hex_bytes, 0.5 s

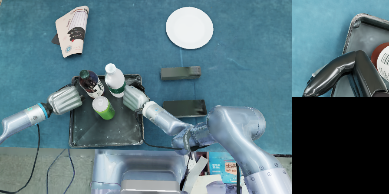R -21 843 233, 21 97 12, -92 16 36, 6, tips -26 101 101, -46 111 127, -49 80 93, -60 80 76, -71 82 58. L -294 843 221, -7 98 18, 95 1 31, 5, tips 13 91 113, 35 102 144, 41 67 105, 50 71 82, 66 73 70. Camera 866, -1 97 26, 100 1 0

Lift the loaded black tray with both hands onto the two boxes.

7AA7CA66A7FC7FA804FFF8008008008008008008008008008008008008008008008588026667FD807800FFF800800800800800800800800800800800800800800800
